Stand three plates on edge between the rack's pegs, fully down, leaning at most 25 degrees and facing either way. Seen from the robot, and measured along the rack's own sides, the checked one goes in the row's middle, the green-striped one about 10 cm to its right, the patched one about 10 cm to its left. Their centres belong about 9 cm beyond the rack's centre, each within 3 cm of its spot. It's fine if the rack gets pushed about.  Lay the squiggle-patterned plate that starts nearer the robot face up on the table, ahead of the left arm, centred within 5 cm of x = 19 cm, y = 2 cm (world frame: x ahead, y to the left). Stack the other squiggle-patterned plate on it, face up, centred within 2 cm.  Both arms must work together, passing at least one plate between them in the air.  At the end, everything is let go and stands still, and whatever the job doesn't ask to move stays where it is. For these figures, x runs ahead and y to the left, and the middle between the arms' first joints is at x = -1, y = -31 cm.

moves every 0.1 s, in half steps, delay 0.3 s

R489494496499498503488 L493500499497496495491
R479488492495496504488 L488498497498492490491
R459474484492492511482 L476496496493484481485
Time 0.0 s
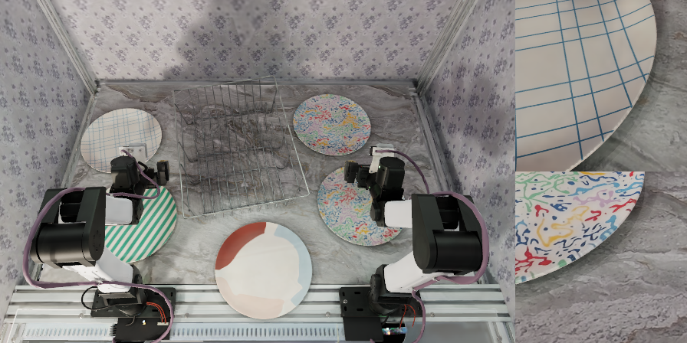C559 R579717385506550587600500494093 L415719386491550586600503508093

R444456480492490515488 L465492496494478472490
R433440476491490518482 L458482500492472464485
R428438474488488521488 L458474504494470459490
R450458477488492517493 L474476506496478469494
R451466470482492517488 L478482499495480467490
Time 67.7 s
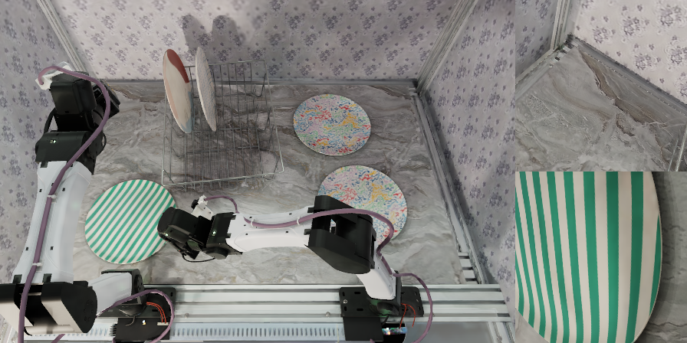C559 R441715328440573532565568465024 L405646383466543583583472548052

hold
hold
R497498504
R496498502
R496496502
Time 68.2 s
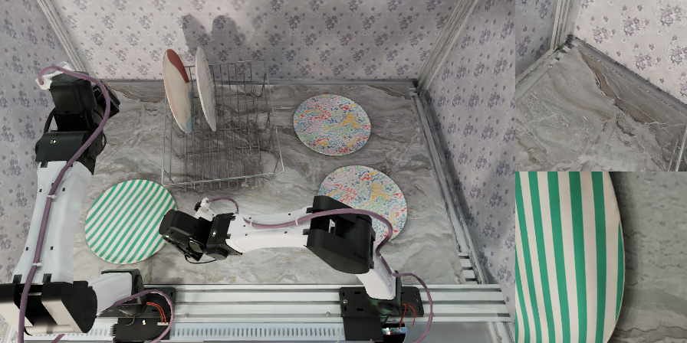C559 R443717328443576531567565465024 L405646383466543583583472548052

R496496502
R496496502
R496496502
R496496502
R496496502
R497494504
R494514510
R488532517500502504500
R483544519
R477540517501500506500
R477526513502500508500
R476512516502500510500
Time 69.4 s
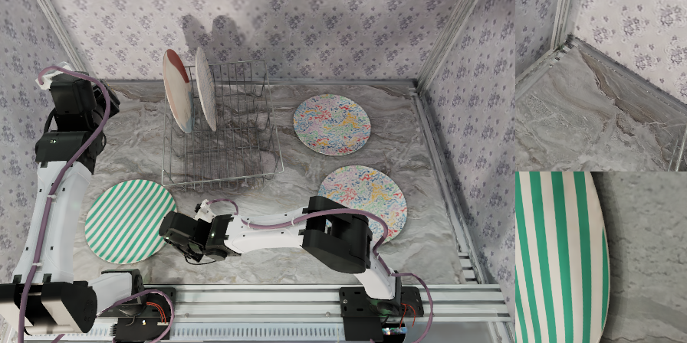C559 R443721328444577530569563464024 L405646383466543583583472548052

R475504516501500513500
R475498518501500513500
R477498517501500511500
R479498517502500510500
R484500517502500508500
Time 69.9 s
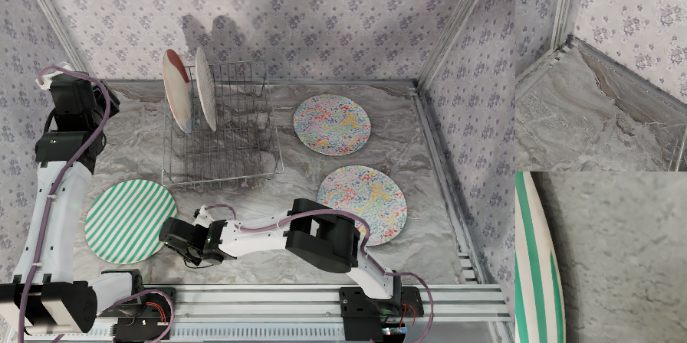C559 R442729328446578530570562464024 L405646383466543583583472548052

R490506516501500506500
R492512515
R495512513
R497512512
R500512513
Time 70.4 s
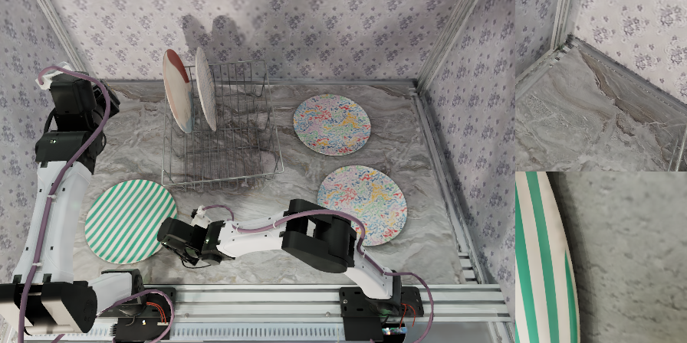C559 R439730328443577530568564464024 L405646383466543583583472548052

R501512513
R501512513
R501512513
R503512512
R506512508
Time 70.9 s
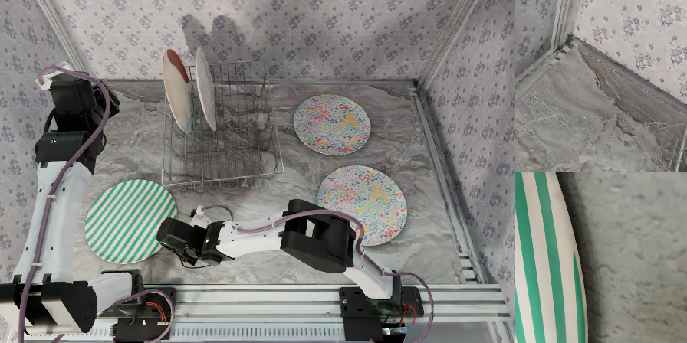C559 R438730329442575531567566465023 L405646383466543583583472548052

R506512504
R506512504
R507512501
R507512501
R509512500
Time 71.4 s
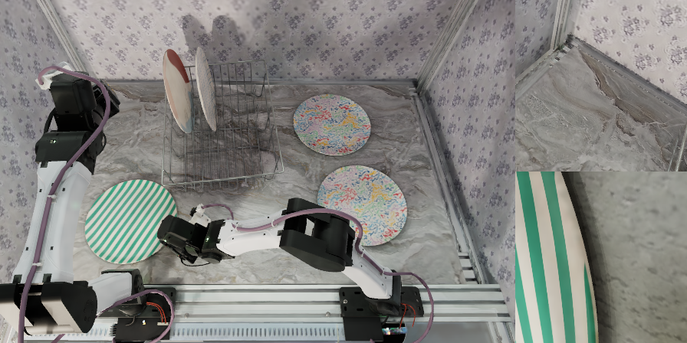C559 R438729330441574531565567464023 L405646383466543583583472548052

R509512500
R509510500
R508510498
R509510500
R508510498
R504498500
R504486503
R496486506
R488484508
R483486510
R482486509
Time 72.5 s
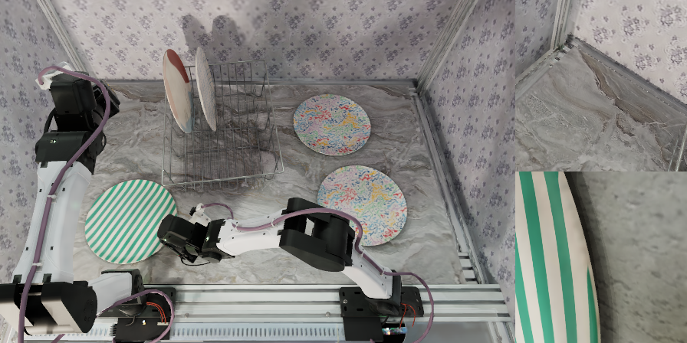C559 R438729330441575530566567465023 L405646383466543583583472548052

R479486508
R478486504
R478486504
R478486504
R484490499501498502477
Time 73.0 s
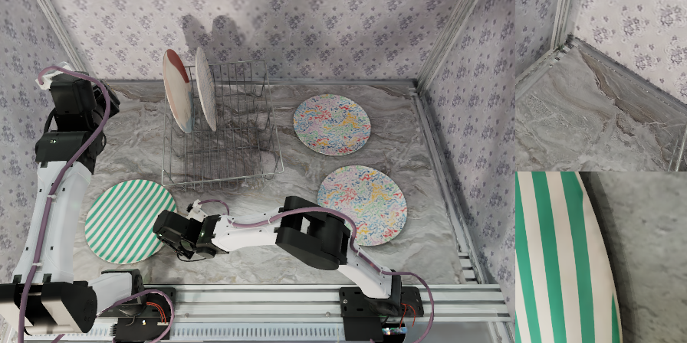C559 R435730333442576531567565464023 L405646383466543583583472548052

R489494496501498502477
R493488494500498504492
R496488491502498504493
R489468490509498518493
R482448486516498534493
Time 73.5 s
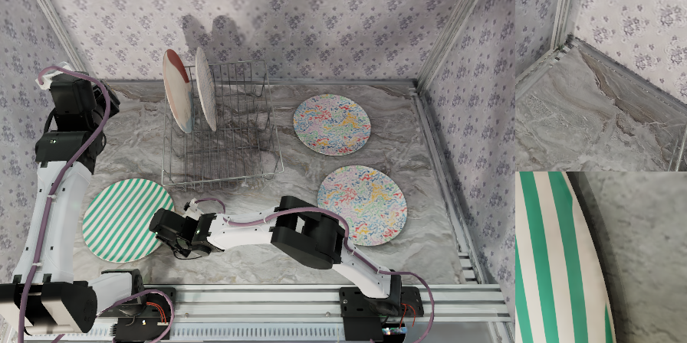C559 R434731334443576531567565464008 L405646383466543583583472548052

R473418484521500545493
R459386484527500552493
R449354486529502557494
R449358486524502551494
R452360487519500546495
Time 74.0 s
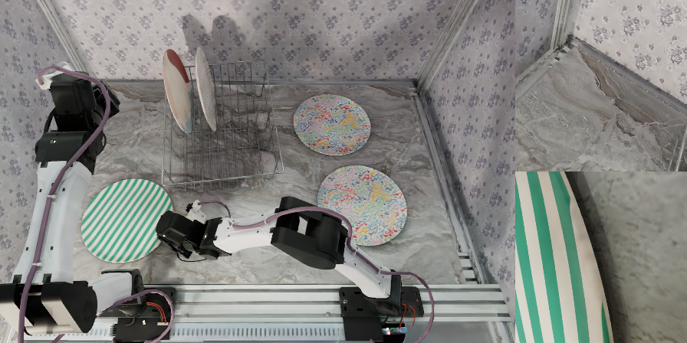C559 R433731334435569534560573467007 L405646383466543583583472548052

R455362488517500541495
R442330485524500555495
R444332484521500554495
R447336485520500552495
R452344487516500548496
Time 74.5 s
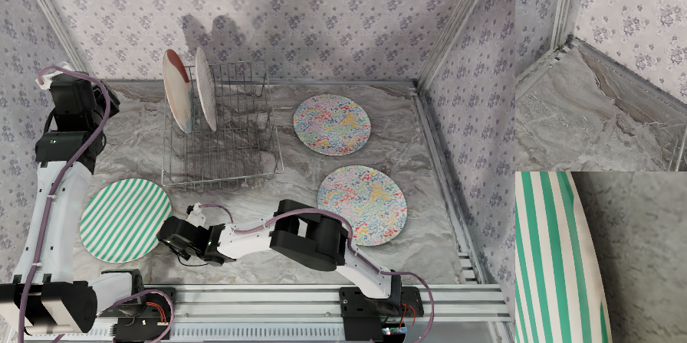C559 R432729334431562538555578471005 L405646383466543583583472548052

R457350489514500544496
R459352488513500542496
R459354488513500542496
R463358491512500541496
R453328489518500553496
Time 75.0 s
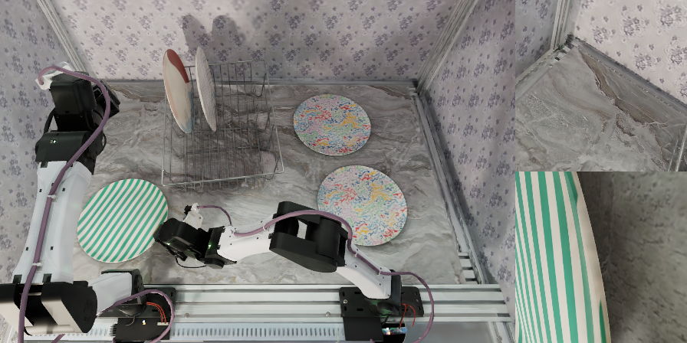C559 R430727334428557540551582474004 L405646383466543584583472548052

R460352495515500546497
R455348494518502551498
R460356508529498539498
R460342523541496531498
R464354526537496527498
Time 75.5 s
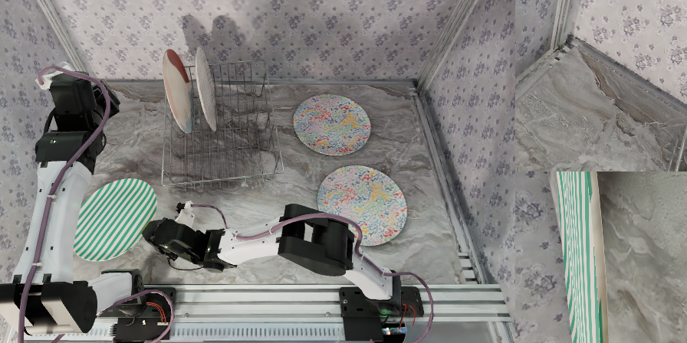C559 R425713331421545543540589479003 L405646383466543584583472548052

R474332539542500522498
R483354534530502521498
R494338545538504515498
R495360536527504516498
R521348554531510505498
